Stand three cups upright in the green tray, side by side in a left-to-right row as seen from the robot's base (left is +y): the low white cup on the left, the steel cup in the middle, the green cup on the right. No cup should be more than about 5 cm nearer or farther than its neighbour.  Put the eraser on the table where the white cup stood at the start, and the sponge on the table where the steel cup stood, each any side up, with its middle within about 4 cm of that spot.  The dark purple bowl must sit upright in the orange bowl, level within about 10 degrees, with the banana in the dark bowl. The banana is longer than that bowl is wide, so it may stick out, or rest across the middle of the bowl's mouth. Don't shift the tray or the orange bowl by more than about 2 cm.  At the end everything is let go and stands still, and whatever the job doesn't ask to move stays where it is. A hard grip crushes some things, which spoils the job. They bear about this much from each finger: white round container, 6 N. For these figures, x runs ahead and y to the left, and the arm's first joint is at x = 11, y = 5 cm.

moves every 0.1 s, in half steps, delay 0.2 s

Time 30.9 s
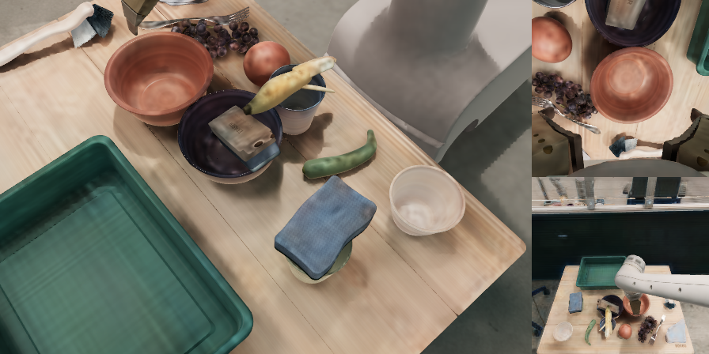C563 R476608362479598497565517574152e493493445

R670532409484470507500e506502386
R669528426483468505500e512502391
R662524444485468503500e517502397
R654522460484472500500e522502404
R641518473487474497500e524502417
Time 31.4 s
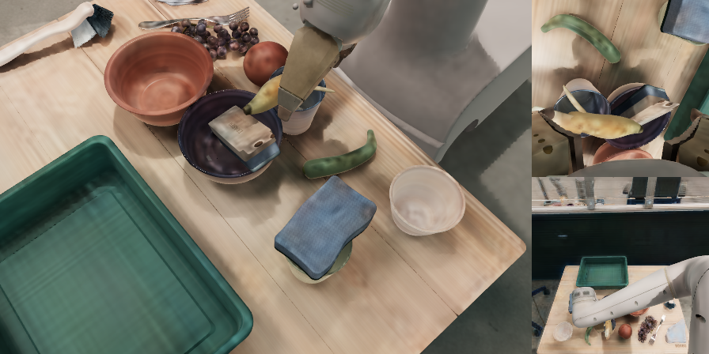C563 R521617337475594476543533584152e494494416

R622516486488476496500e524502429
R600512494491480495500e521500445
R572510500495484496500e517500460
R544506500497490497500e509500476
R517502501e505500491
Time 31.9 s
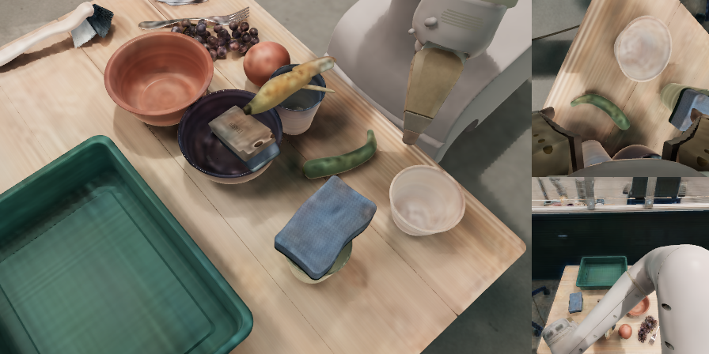C563 R548621333483591463529540587152e499494399

R504500501
hold
hold
hold
R507504495500498500460
R510508490500500500460
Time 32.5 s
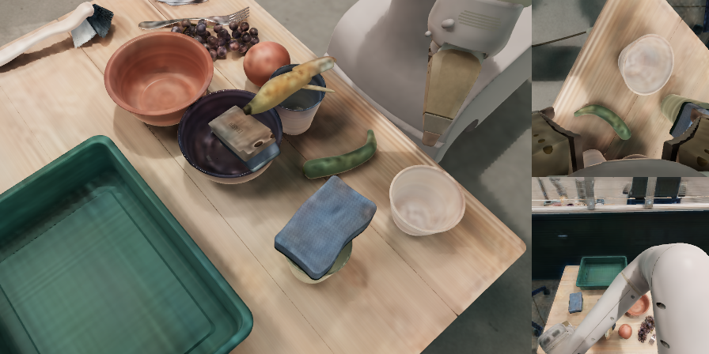C563 R550621333485591462528541587152e500495397

R513512487500500500460
R508508491500500500460
R508508491500500500460
R507510488500502500460
R509512486500500500460
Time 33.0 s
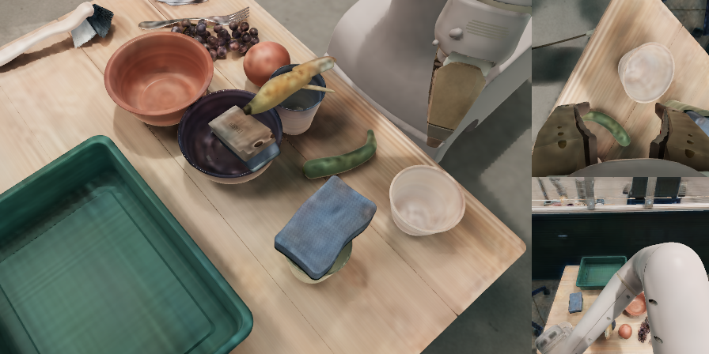C563 R553623331485591462527541587082e500497393

R509514486500500500471
R507514488500500500487
R506512489
R504512488
R504514488
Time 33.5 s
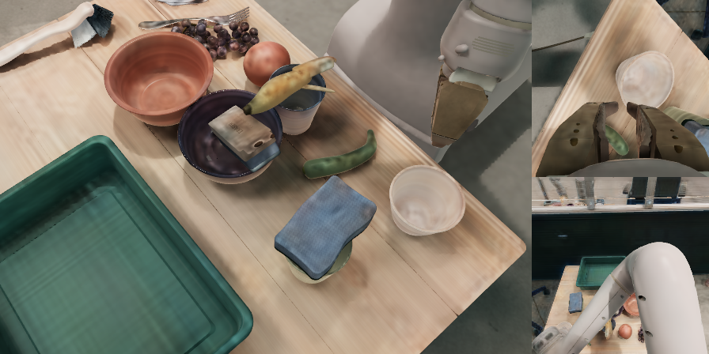C563 R555626328485591462527541587031e501500387

R505512491
R504512493
R502516488
R501512493
R499512494
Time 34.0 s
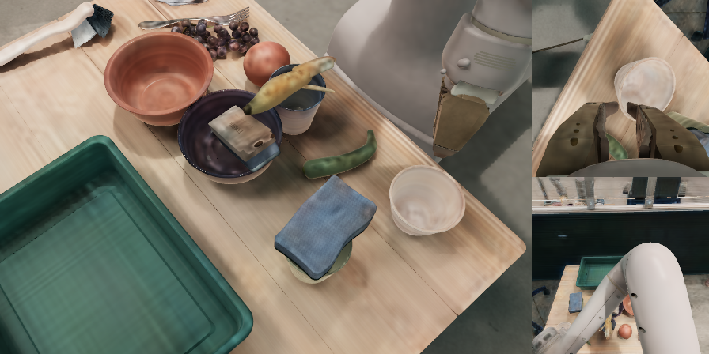C563 R556629326485591461527541587031e501502383

R499512492
R501512493
R499512494
R497512495
R497512495
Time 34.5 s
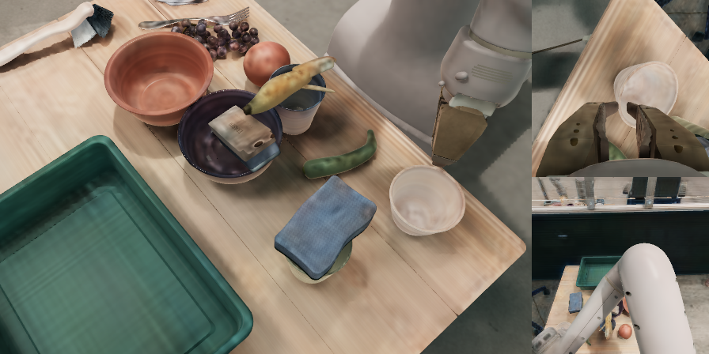C563 R556632325485591462527541587031e501505380

R498510493
R499510494
R499510494
R498510496
R498510496
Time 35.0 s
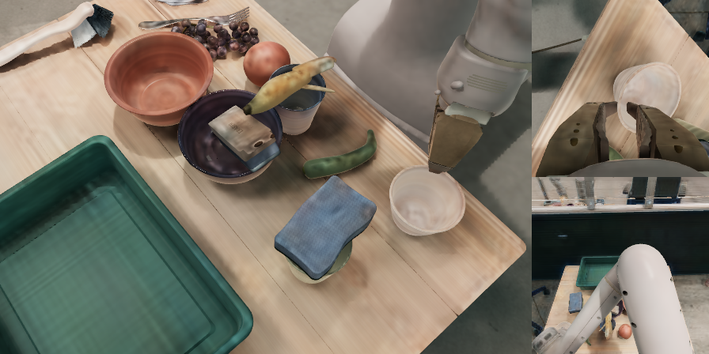C563 R556634323485591462527541587031e500507378

R499510494
R499510494
R497510495
R497510495
R499510494
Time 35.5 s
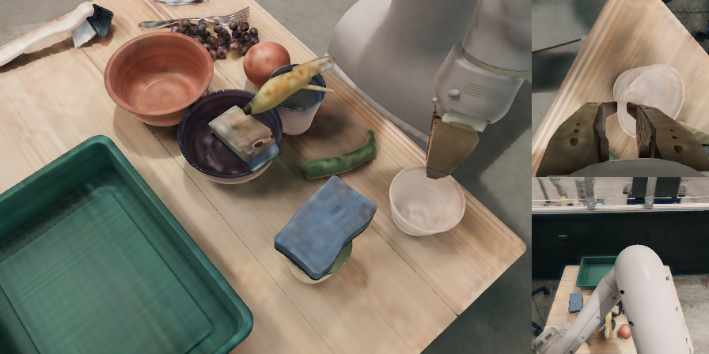C563 R555636323485591462527541587031e500509377

R501506496
hold
hold
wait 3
R500502500500500500477
R500500500500500500477
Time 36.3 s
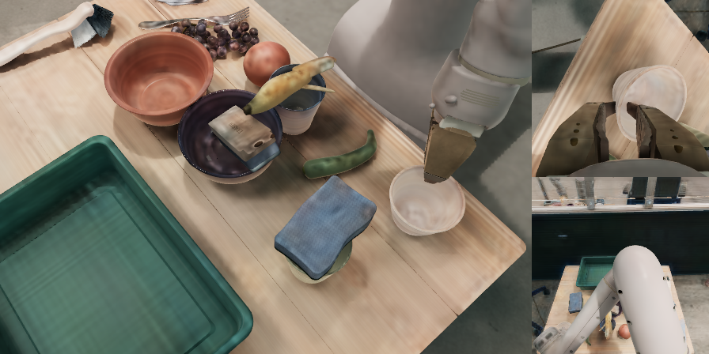C563 R555638322485591462527541587031e500510376

R500500500500500500489
hold
hold
hold
hold
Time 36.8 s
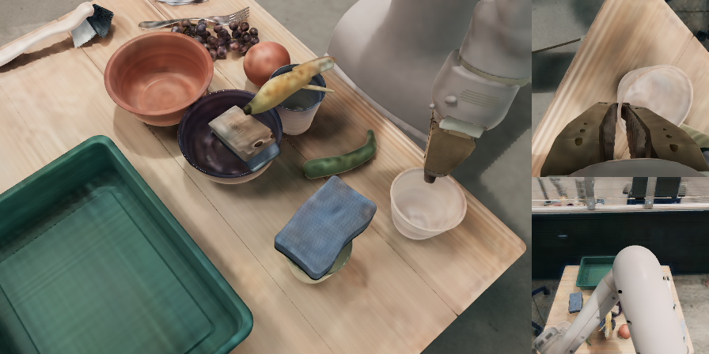C563 R555638322485591462527541587006e500510376

hold
hold
hold
hold
R500500500500500500508
R500500500500500500508
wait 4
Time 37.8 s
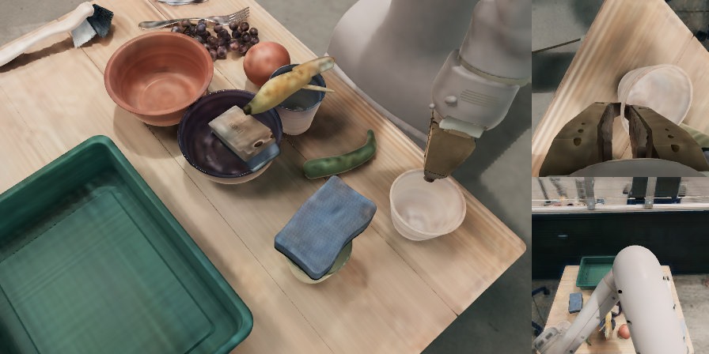C563 R555638322485591462527541587013e500510376

R500500500500500500493
R500500500500500500493
hold
hold
hold
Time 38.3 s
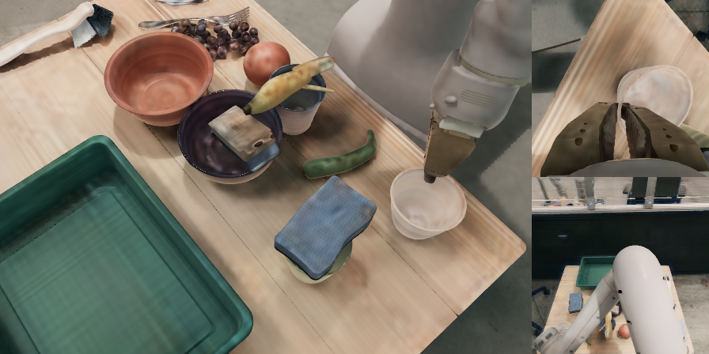C563 R555638322485591462527541587006e500510376

hold
R500500500500500500508
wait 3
R500478500
R500456500
R492424494
R485404490
R471398482
R461404476
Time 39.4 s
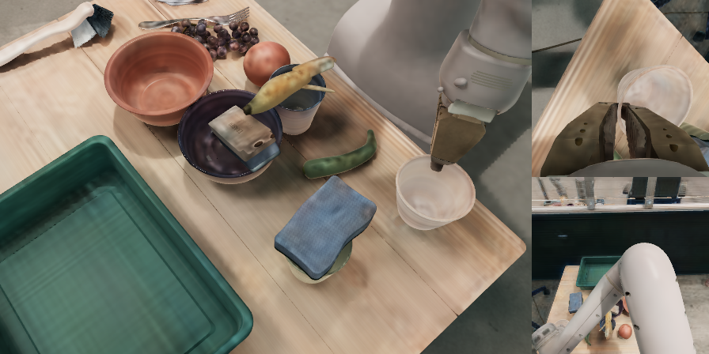C563 R555628322485592463527540588006e501503383

R449412471
R443416469
R434424467
R431428464
R434440467
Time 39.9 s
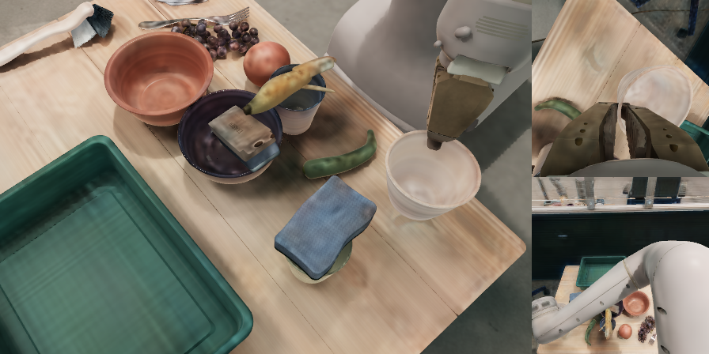C563 R543604315485591462526541588006e502489401

R438446468
R463470482
R485490496
R496500502
R496500502
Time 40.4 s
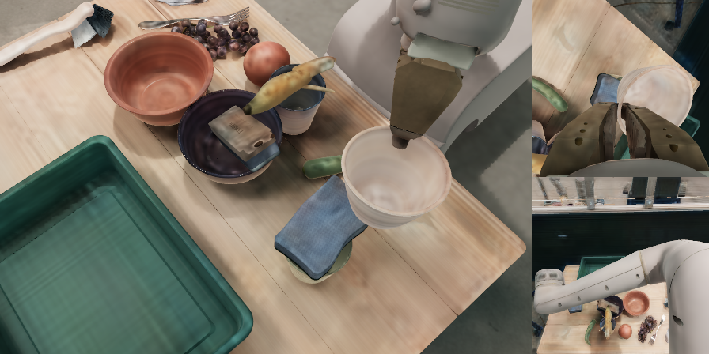C563 R532593308485591461527541587006e502486408

hold
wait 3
R493502489500502497500e494508495
R472506459e480528481
R440520425499500494500e462558461
R406540403499502492500e448584450
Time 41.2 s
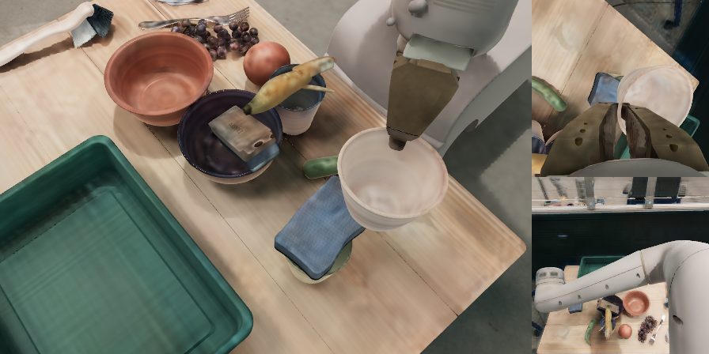C563 R530593306485591461528542587006e501488407

R368566402502506494500e441606446
R341590417505508497500e442618448
R330608439507508498500e449620455
R339614466507510501500e457612467
R370602489509508502500e468592476
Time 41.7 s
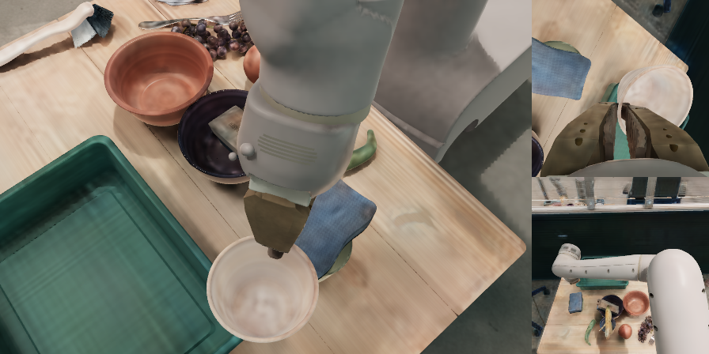C563 R494608281486592462530540587006e489511396

R422570501507506501500e483560486
R470532502e492526494
R497510500
hold
hold
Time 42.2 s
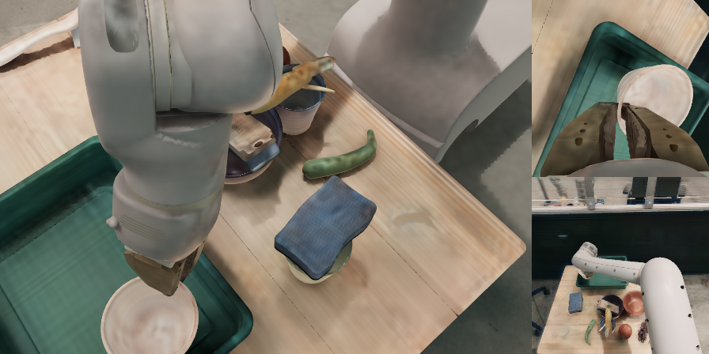C563 R475621280483593467534537587006e483526391

hold
R494510495
R486518491
R483522489
R494514492
R496514492
R495516491
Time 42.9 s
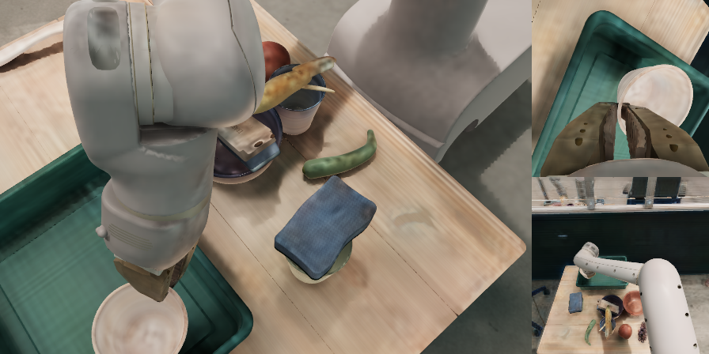C563 R472625279483593467534537587006e483528390

R494518492
R497514495
R499514494
R501514496
R501514496
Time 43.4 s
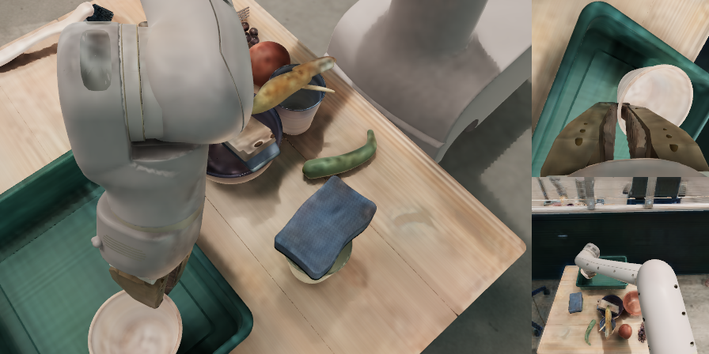C563 R470628278483593467534537587006e483531389

R499514494
R501510496
R503510497
R503510497
R503512497
